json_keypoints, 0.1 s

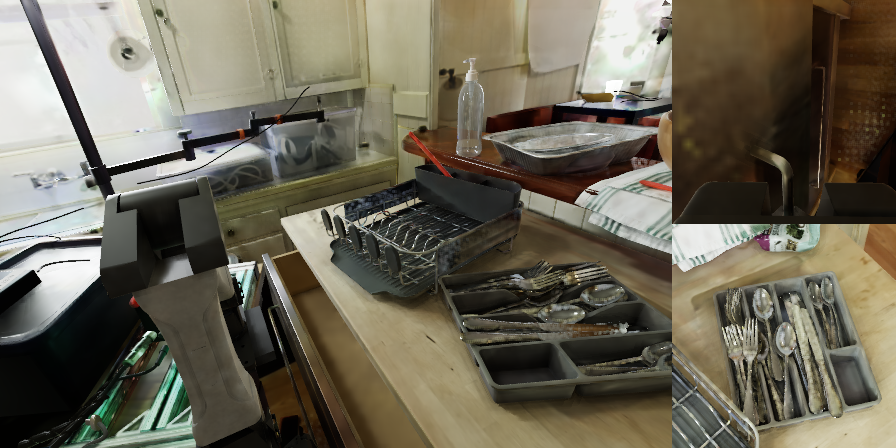R 92 -209 -127, 54 5 -84, -84 4 -54, 6. Camera 51 -532 444, 30 85 -43, 92 -38 -11
{"arm": {"points": [26.9, -214.2, -25.7, 102.8, -209.1, -119.5, 80.5, -208.0, -133.7]}}

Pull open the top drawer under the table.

{"arm": {"points": [3.9, -222.5, -18.6, 64.5, -221.7, -122.6, 46.4, -221.5, -131.2]}}
